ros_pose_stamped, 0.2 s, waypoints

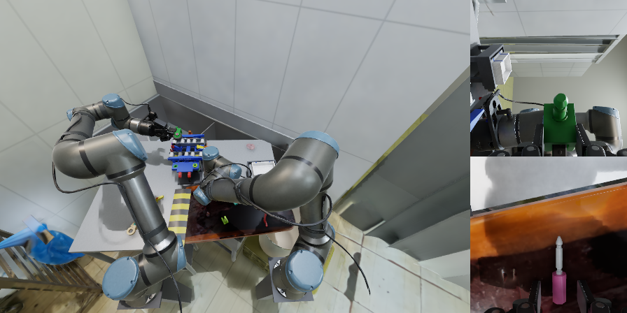R 404 32 20, -12 1 -99, -6 -100 0, 38. L 583 209 315, -25 -97 0, 1 -1 100, 32. Camera -92 -51 951, 63 -4 -77, -4 -100 2
right_pose: {position: {x: 0.4041, y: 0.0321, z: 0.0199}, orientation: {x: -0.998, y: 0.029, z: 0.058, w: 0.001}}
right_gripper: {position: 0.0382}
left_pose: {position: {x: 0.5831, y: 0.2085, z: 0.3147}, orientation: {x: 0.703, y: -0.087, z: -0.093, w: 0.700}}
left_gripper: {position: 0.0315}

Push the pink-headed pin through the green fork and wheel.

right_pose: {position: {x: 0.4040, y: 0.0322, z: 0.0181}, orientation: {x: -0.998, y: 0.028, z: 0.058, w: 0.001}}
right_gripper: {position: 0.0338}
left_pose: {position: {x: 0.5830, y: 0.2085, z: 0.3149}, orientation: {x: 0.703, y: -0.087, z: -0.093, w: 0.700}}
left_gripper: {position: 0.0000}
